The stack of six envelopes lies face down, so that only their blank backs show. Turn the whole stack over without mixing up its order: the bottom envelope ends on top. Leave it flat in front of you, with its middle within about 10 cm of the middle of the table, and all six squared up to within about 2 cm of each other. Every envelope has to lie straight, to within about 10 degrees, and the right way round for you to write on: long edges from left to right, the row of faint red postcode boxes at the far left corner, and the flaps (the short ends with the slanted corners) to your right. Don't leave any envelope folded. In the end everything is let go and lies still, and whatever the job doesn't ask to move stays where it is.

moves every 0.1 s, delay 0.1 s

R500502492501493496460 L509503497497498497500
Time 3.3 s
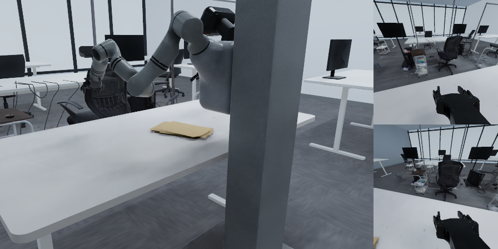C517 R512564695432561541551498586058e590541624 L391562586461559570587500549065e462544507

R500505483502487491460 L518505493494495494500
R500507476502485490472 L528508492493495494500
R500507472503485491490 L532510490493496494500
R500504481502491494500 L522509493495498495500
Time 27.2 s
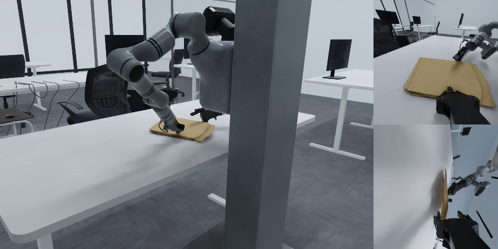C517 R507598591409526467484406470064e613548587 L492607571526563573594501467000e456523471

R501501498 L499504498
L499504498
L499504498
L499504497
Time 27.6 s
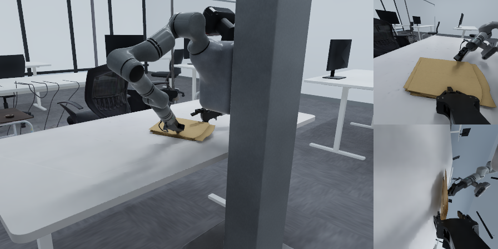C517 R507598590410526466484406470064e613548587 L492607571526563573594501467000e456523471

L498504497
R500500500500499500460 L499502498
R500500500500499500460 L499501498
R500499500500500500460 L499502498
R500499501500500500466 L498503498
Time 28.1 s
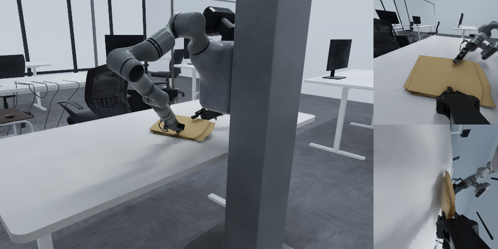C517 R508598590410526465484406470023e613548587 L492606571526563573594501466000e455522470

R500499501500500500477 L497493496
R500499501500500500485 L495484494
R500501501500500499485 L491473491
R500501501500500499485 L488470486
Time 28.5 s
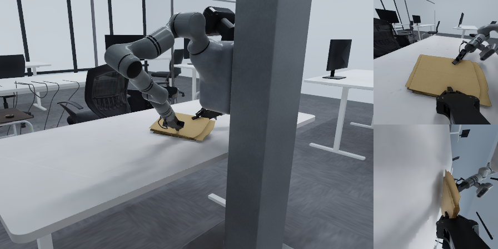C517 R507598590410526465484406471015e613548587 L490600569526564572594500467000e454517469

L488474486
L489486491497501503500
L488495495494503505500
R498489502501502500490e510494501 L484497496494503506500
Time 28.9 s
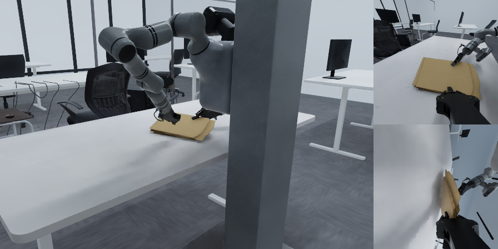C517 R507598590410526465484406470015e614547587 L486594564524568569594502465000e450506468

R496477504501504500490e515491498 L482497495494503506500e487479511
R496470506506502502490 L484497495495503505500
R495469507511500503490 L486497496496503504500
R493468507512499504490 L487498497496503504500
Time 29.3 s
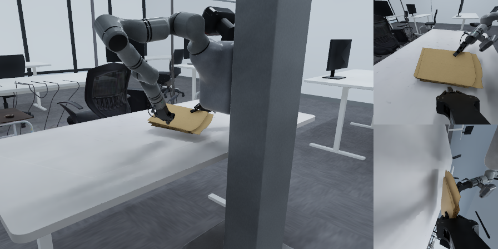C517 R505586592408526469486408463015e619544587 L479593562522575562592505461000e445498473

R493469507513499504490 L487497498496502504500
R493468509513500503490 L488497498496502503500
R493470509512500503490 L489497497496503503500
R496482506508500502490e501499500 L491497500498502503500
